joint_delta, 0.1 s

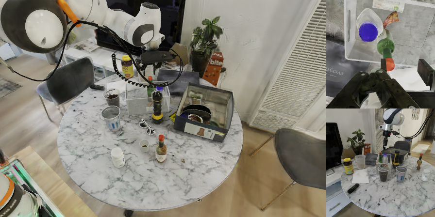R joints 1 38 2 -83 9 129 -54, 745 65 238, 9 14 -99, -78 62 2, 51. Camera 128 -468 762, 59 41 -70, 59 -81 2

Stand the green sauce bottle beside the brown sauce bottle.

R519558491575480482524499
